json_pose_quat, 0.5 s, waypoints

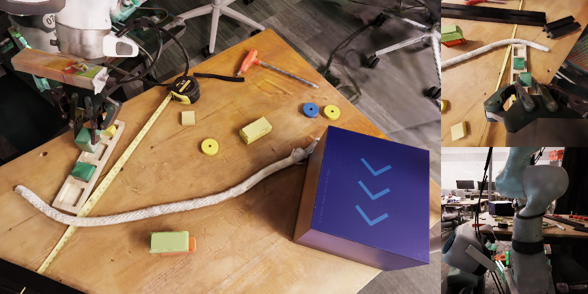R 379 -139 49, 23 -53 -82, -90 -44 3, 28. Camera 779 -190 588, -30 35 -89, 75 66 0
{"arm": {"position": [0.379, -0.139, 0.049], "rotation": [0.175, 0.810, -0.501, 0.248], "gripper": 0.028}}

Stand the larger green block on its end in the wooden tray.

{"arm": {"position": [0.393, -0.143, 0.052], "rotation": [0.166, 0.798, -0.519, 0.257], "gripper": 0.000}}
